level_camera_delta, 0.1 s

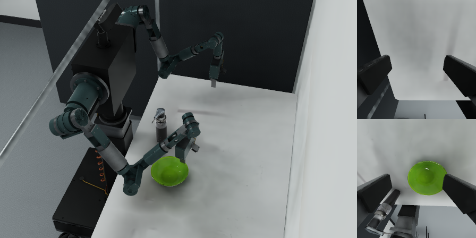R 37 1587 1375, 0 98 20, -43 18 -89, 80. L 198 1651 1950, -1 100 1, -25 0 -97, 80. Camera 1785, 0 71 71, 100 0 0

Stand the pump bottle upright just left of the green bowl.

R495479558501505502500 L499502501
